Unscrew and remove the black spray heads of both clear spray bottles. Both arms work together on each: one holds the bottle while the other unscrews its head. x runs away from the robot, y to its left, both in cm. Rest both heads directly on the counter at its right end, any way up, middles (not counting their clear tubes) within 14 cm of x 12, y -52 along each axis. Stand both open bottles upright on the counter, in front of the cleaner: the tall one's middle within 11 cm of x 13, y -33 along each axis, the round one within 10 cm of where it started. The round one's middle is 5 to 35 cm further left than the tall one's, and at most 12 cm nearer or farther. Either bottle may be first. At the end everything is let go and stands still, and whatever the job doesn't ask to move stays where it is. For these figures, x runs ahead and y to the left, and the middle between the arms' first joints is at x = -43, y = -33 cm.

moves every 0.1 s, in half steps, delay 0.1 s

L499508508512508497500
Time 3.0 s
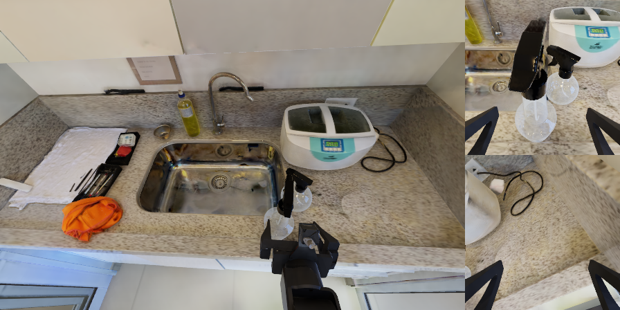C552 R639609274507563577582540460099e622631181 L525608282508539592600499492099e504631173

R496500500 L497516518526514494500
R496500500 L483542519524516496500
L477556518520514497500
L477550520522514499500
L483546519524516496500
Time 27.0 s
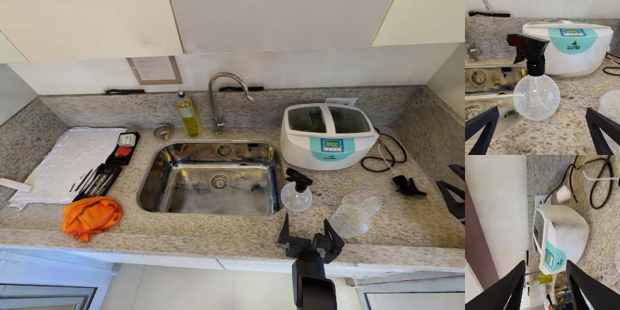C552 R612593302491527596505596473047e635623202 L540627292517511598598500483098e510632171

R490474497 L493510509
R504482498 L494510504
R504488496 L494510502
R504492496 L494510500
R504492496 L494510500
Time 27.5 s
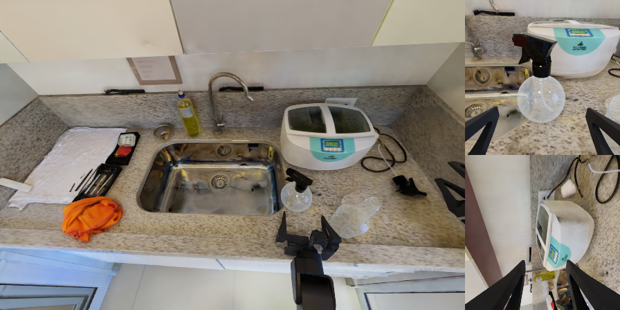C552 R609590302489526596505596474047e635622204 L539627293515511598599499485098e510632172

R504492496 L496510500
R504492496 L496510500
R502494498 L496506500
L496504500
hold
hold
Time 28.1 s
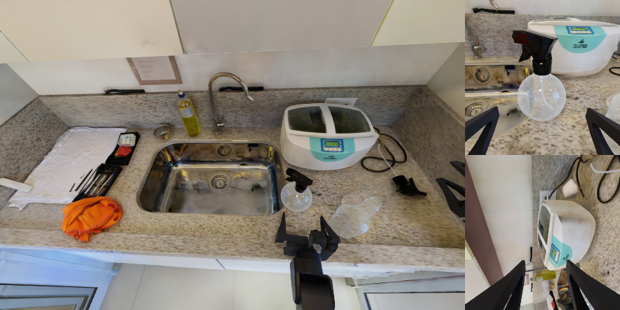C552 R609589302489525596505597475047e635622204 L539628293515512598599499485098e510632173

hold
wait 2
L506506528
L510512557
L515512575
L519512575
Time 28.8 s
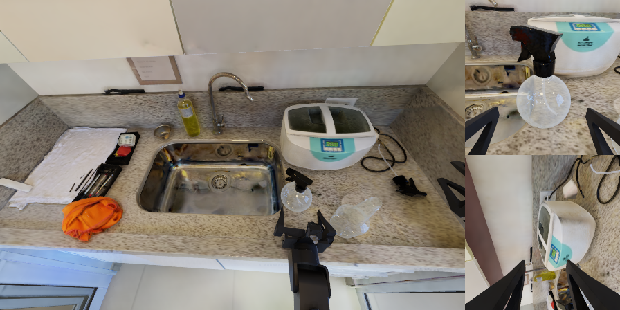C552 R609589302490525596505597475047e635622204 L539629300515512598599500485098e510632178

L520520563
L523522553
L525514542
L526510526
L521516515
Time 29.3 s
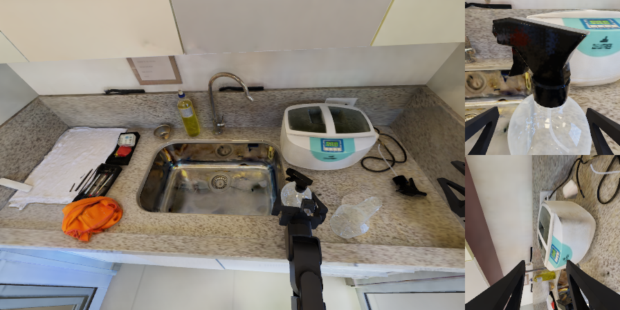C552 R609589302490525596505597475047e635622204 L539632314514512598599501485098e512629191

L517520509
L516524507
L516524505
L516514503e499496510
L518508503e499496510
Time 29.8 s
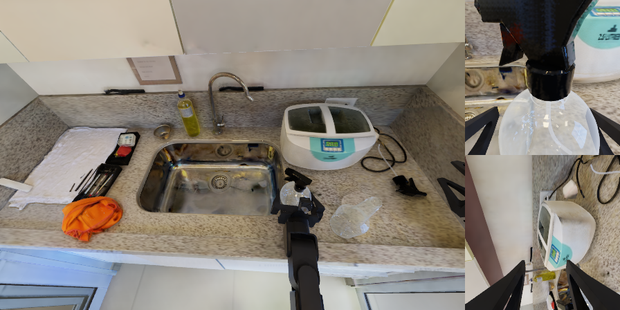C552 R609589302490525596505597475047e635622204 L540636316514513598599501486098e512629194

L518508503
L502514504
L500512504
L502504502
L502496502
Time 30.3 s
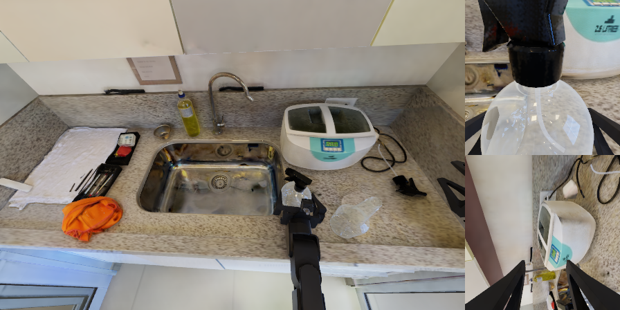C552 R609589302490525596505597475047e635622204 L542639316515513598599500485098e512628195

L502494502
L502494502
L502494502
L502494502
L502496502
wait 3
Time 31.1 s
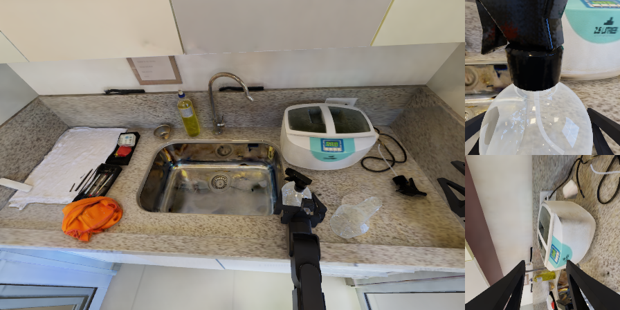C552 R609589302490525596505597475047e635622204 L542639316515513598599500485098e512628195

hold
L500500500500498500460
L500500500500498500460
L504500500500500500460
L504500500500500498460
L504500500500500498460
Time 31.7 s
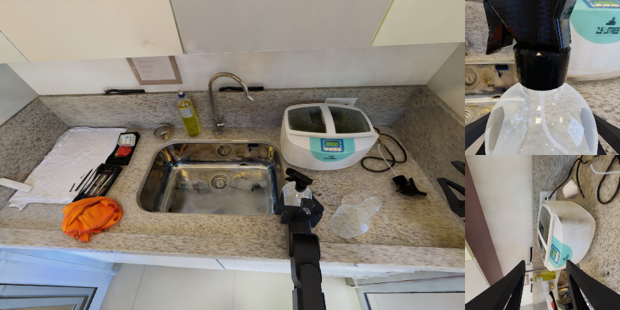C552 R609589302490525596505597475047e635622204 L542639316514513598599500485086e512628195

hold
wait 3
R486498497498494494523 L500470500502504506490
R472496494497486490523 L498440500503510510490
R464488494499484488513 L494418498507512514490
R457488491499482486500 L480410501515516521490
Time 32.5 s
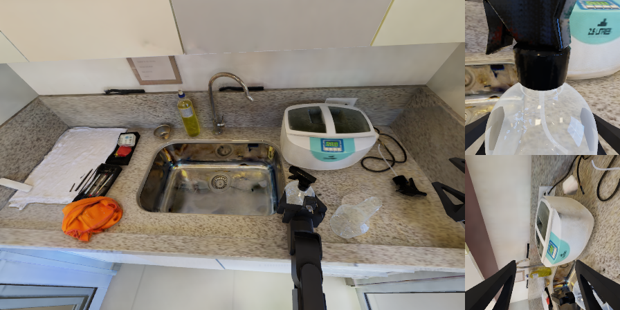C552 R606589301486528595511596474069e637621206 L543635316518516597598502481086e510628196

R447488489499478484500 L482416503516522527490
R445488490499478482500 L484426503514522529490
R445488490497478482500 L482426503516522529490
R443488488497476482500 L488430499514524529490
R443486490499476482500 L486436499514524531490
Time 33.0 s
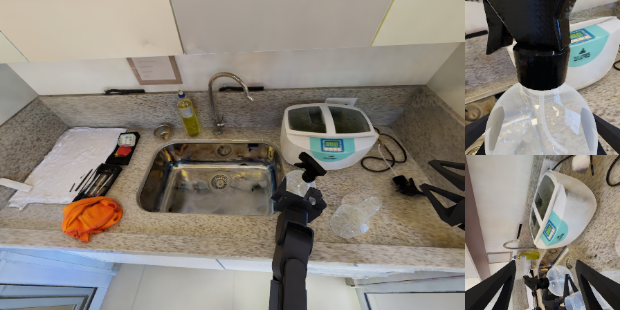C552 R594587299474533591530592475069e642615213 L541621316534513593590524464086e496623200

R445488490497476482500 L484436501514524529490
R443490488495476482500 L486442501514524529490
R445490490499476484500 L486444501514522529490
R445494490499476484500 L488448499514524529490
R447502489499478482500 L488452499514524529490
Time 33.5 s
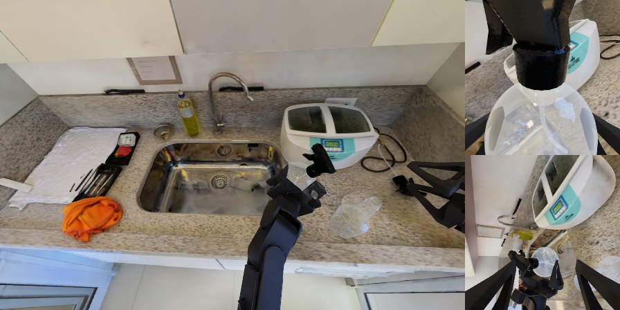C552 R580583296461539584548586482069e645605224 L538610316551516585572547449086e481613206

R447498493501476484500 L484456501514522531490
R447500493501476484500 L484460499514522529490
R454502495501478482500 L486466499512524529490
R447502493501478484500 L484472499510522529490
R449500493501478484500e492460531 L480476503512522529490
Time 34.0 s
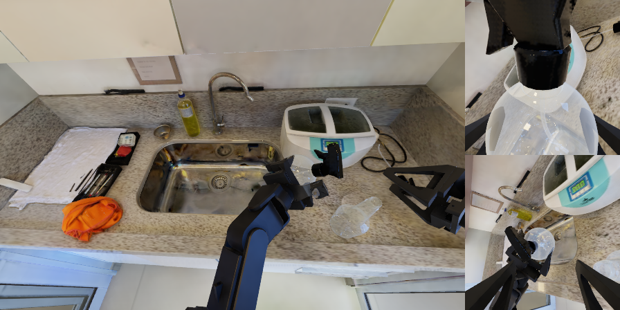C552 R567580293450542576562579496069e647594233 L537602315564522574545567441084e470601213

R449504493501476482500 L478484503510522529490
R448498497503478484500 L476492504508520530490
R446498496501476484500 L476494506510520529490
R445500494501478484500 L476496504510520529490
R451516513499488490500 L480498503505510518490
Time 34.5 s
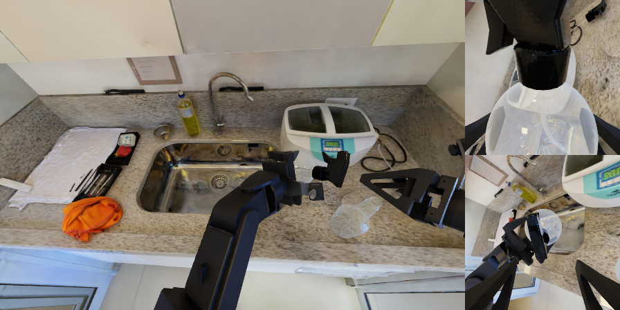C552 R556578290442547566571569513069e646583240 L535599314573532561514580442084e464589219

R454526527498496496500 L484498505500500506490
R458538529494500498500 L492504501
R471526518 L492502503
R475522514e474516498 L494502500
R473520514e474516498 L494502500
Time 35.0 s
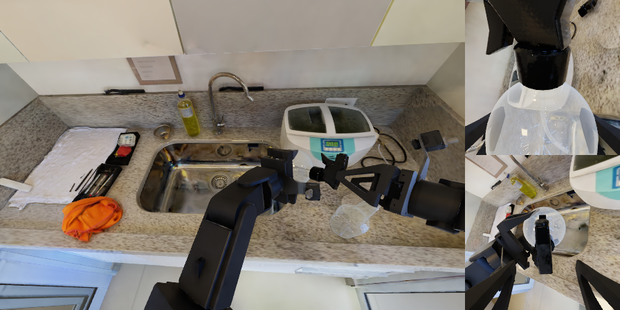C552 R549581296442549565574566516069e642580243 L534598315573535559508582443084e462585220

R466524508494498504500 L494502500
R474522508494498502500 L494502500
R478520507494498502500 L494502500
R478518507 L496500500
R474518504
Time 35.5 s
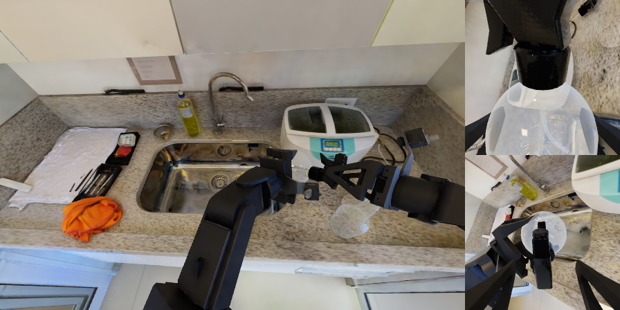C552 R546584299441548565573566517069e639581243 L533598315572535560508582443084e462585220

R474520504
R476518502
R482516497
R486514495
R484512493
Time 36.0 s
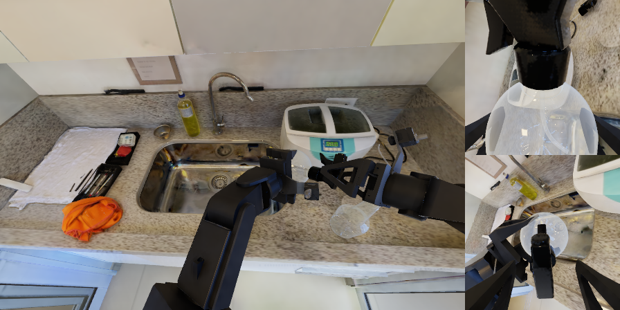C552 R545585301441549565573566516069e637581243 L533598315572535560508581443084e462585220

R484512493
R484512493
R488508495
R494504498
hold
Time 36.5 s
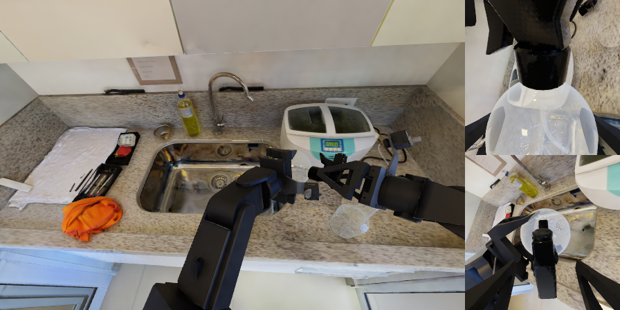C552 R543586300441549564573567516069e636582243 L533598315572535560508581443084e462585220

hold
hold
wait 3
R498504494500500500460
R497506490500500500460
R495506488500500500460
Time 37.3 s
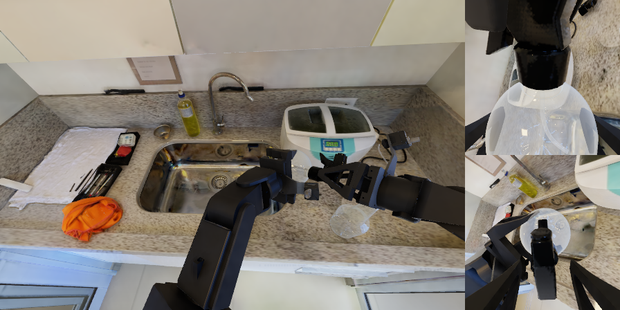C552 R543587300441550563573567516045e636582243 L533598315572535560508581443084e462585220

R495500492500500500465
R498496494502500500480
R498494496502500500482
R498494494502498500482
R498494494502498500482
R498494496
R498494496
